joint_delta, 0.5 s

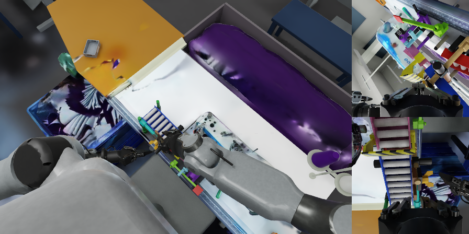R joints 35 70 -88 119 -87 29 -12, 261 182 222, -1 59 -81, -100 -2 -1, 23. L joints 123 -63 -31 -104 123 22 -48, 192 175 154, 82 -57 -5, 39 62 -68, 0. Camera 137 -34 1086, 24 25 -94, 73 -69 0

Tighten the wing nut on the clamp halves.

R513504491502507489502501
